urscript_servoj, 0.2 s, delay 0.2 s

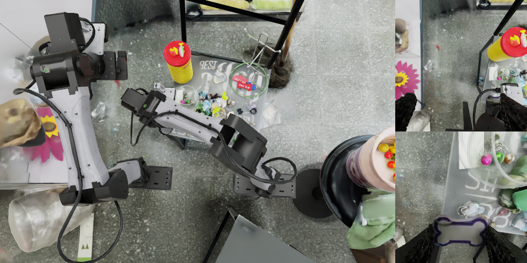R joints 64 114 88 -60 10 63, 196 126 78, 18 -2 -98, 0 -100 2, 56. L joints 13 77 99 -84 5 10, 273 261 318, 46 2 -89, 3 -100 -1, 94. Camera -30 -17 982, 20 4 -98, 6 -100 -3
servoj([1.1150, 1.9940, 1.5394, -1.0549, 0.1762, 1.1023]) # right
rq_move(103) # right
servoj([0.2271, 1.3422, 1.7240, -1.4706, 0.0889, 0.1694]) # left
rq_move(0) # left

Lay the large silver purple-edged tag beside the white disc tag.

servoj([1.0810, 2.0730, 1.5426, -1.0308, 0.1596, 1.0856]) # right
rq_move(121) # right
